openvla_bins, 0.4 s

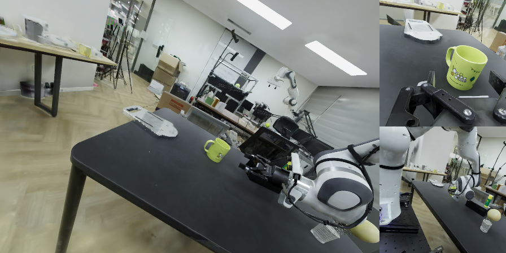R 231 144 536, -79 -37 48, 59 -27 76, 84. Camera 306, 48 -80 -36

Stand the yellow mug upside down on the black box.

128 141 142 102 142 157 255
